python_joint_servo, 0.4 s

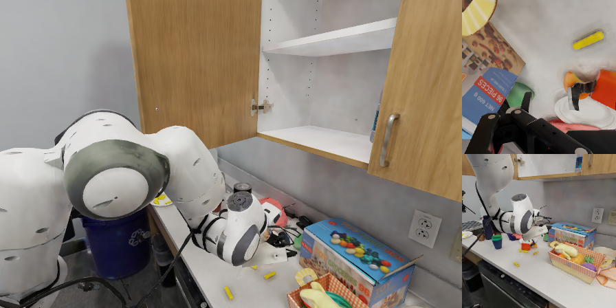R joints -16 24 26 -131 -25 185 -31, 633 181 127, 50 26 -83, -80 51 -32, 88. Camera 248 -382 700, 36 88 -30, 93 -37 0
arm.servo_j([-0.278, 0.415, 0.462, -2.281, -0.435, 3.235, -0.547])
arm.gripper.move(0.088)

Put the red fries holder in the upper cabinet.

arm.servo_j([-0.411, 0.574, 0.662, -2.136, -0.587, 3.083, -0.845])
